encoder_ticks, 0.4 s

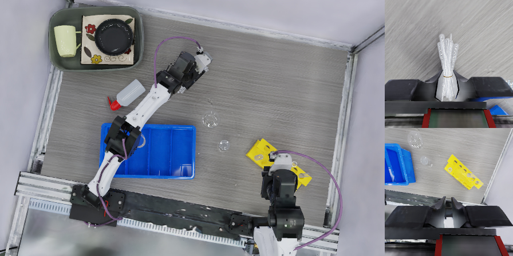R joints 9 58 82 -82 0 0, 178 -273 271, 52 9 -85, 17 -99 0, 16. L joints -25 143 120 -32 9 12, 531 41 22, 46 -38 -81, -63 -77 0, 23. Camera 147 -22 1526, 12 1 -99, 18 -98 1
2152,2708,2977,1119,2046,2053,16,1764,3675,3414,1688,2149,2184,23

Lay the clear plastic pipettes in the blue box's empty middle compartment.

2152,2708,2977,1119,2046,2053,16,1758,3619,3421,1623,2120,2143,0
